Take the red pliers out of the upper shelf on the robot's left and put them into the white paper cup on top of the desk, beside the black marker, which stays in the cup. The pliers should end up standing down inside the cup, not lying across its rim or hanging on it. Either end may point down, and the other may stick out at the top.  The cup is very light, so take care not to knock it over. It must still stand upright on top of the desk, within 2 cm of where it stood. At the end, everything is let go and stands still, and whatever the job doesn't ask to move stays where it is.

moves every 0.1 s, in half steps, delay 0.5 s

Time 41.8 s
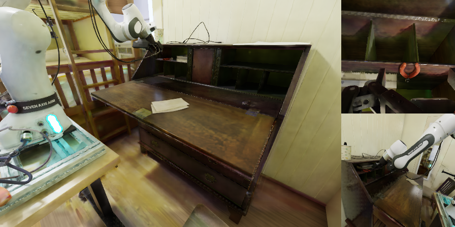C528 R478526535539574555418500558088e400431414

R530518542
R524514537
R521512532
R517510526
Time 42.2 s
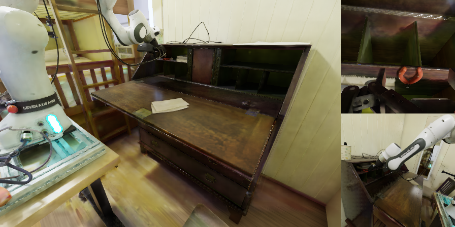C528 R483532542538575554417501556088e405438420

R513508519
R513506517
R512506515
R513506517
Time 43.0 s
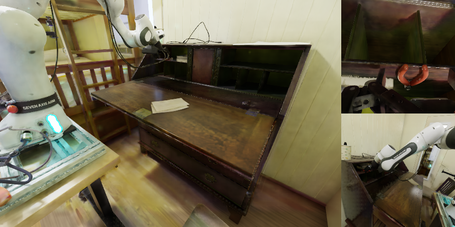C528 R489535551538575555417501555088e410446426

R504502499497500505500
R502502499497500505500
hold
hold
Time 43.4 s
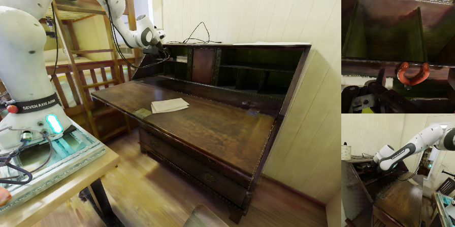C528 R490536553538575555417501555088e411448427

hold
hold
hold
hold
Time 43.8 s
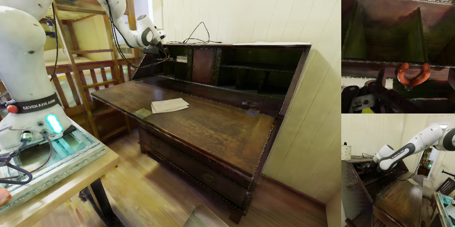C528 R490536553537575555417500555088e411449427

hold
hold
hold
R502500499500500500460
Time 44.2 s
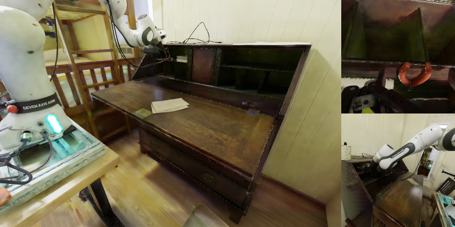C528 R490536553536576554417500556088e412449427

R502500499500500500460
R502500499500500500460
R502500499500500500460
R500500500500500500460
R499502498498500501460
R498504499498500501460
R498504499498500501460
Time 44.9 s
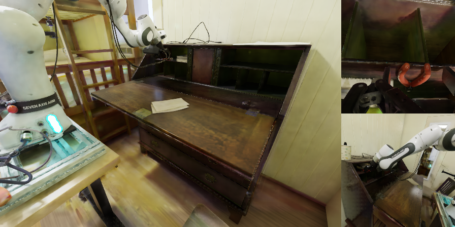C528 R490536553536576554417500555071e412449427

R498504499498500501460
R498504499
R498504499
R498504499
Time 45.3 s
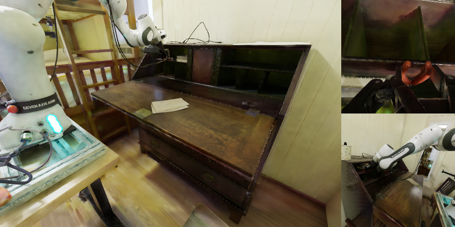C528 R491536553536576554417500556046e412449427

R498504499
R491494490
R487486483498498499490
R470478458497494497490
R455472433494490493490
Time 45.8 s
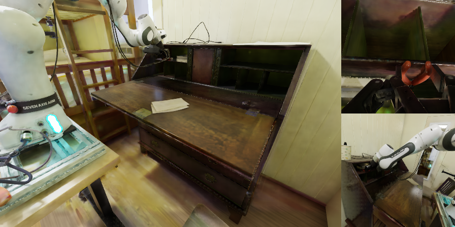C528 R491536553536576554417500556046e412448427

R441470412493484489490
R432466398492478486490
R431464394492476484490
R432460394490470478490
R433456396491466473490
R439450404490462470490
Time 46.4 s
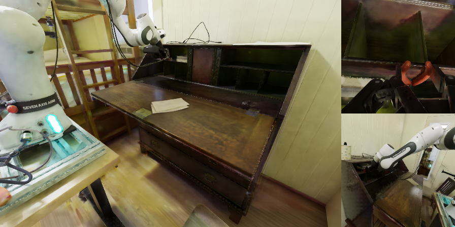C528 R489535550536577553415503553046e411446425

R445446411489460468490
R453440424489458468490
R460436434489458468490
R466432443489458468490
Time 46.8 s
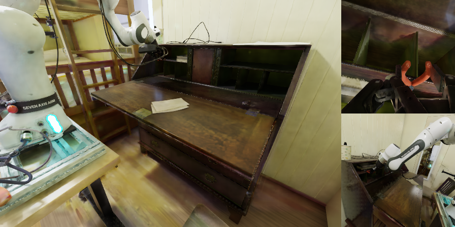C528 R481535539535578552410513541046e407436418

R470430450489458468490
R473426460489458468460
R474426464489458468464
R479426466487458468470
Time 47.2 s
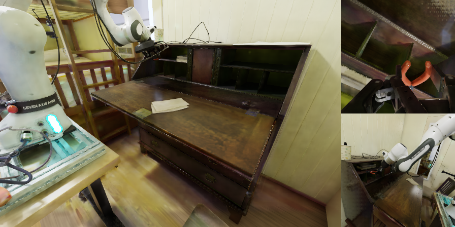C528 R474532528535578552407530519046e403429410

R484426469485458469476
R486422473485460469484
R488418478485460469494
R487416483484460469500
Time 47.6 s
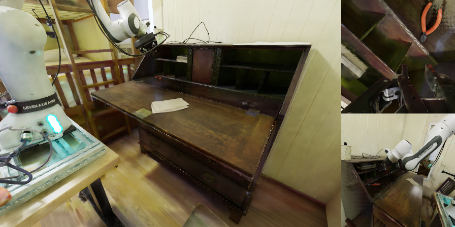C528 R471525524537577553411545496027e401424404

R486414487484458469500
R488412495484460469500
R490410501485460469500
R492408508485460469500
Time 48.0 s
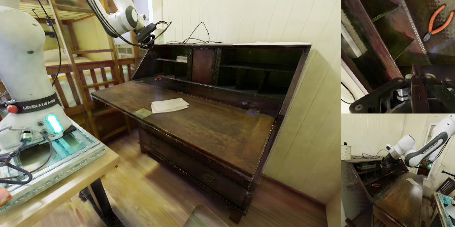C528 R469516522537575554422557474000e399421398

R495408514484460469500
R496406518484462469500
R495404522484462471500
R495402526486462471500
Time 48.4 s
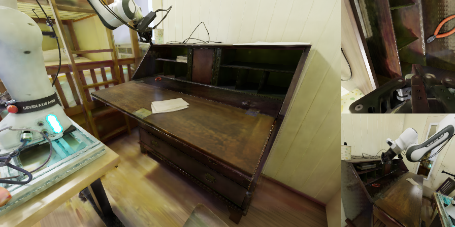C528 R468506521538575554441565452000e397418393

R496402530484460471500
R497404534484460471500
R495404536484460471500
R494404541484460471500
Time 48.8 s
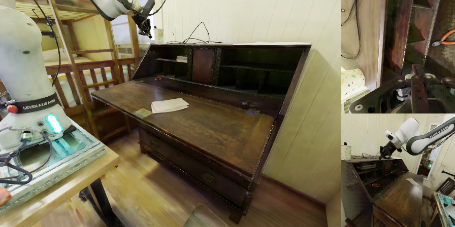C528 R467495524539574554464567435000e395417390

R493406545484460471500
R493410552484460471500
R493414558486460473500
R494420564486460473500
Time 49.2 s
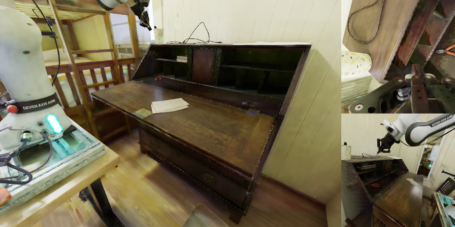C528 R467483528540574554489562423000e394416389

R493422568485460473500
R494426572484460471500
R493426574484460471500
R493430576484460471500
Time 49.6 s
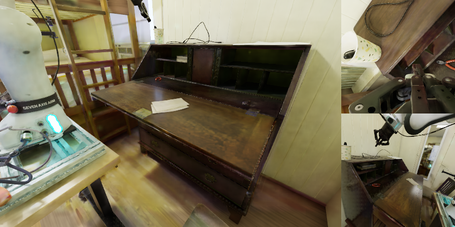C528 R466471532541574554515553417000e394417390

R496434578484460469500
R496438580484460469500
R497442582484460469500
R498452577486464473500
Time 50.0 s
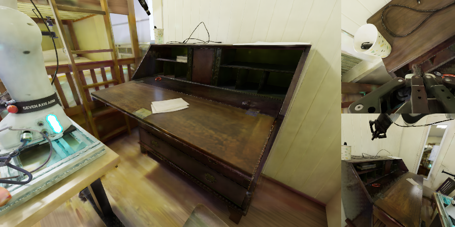C528 R465461539541573554539540417000e395418394

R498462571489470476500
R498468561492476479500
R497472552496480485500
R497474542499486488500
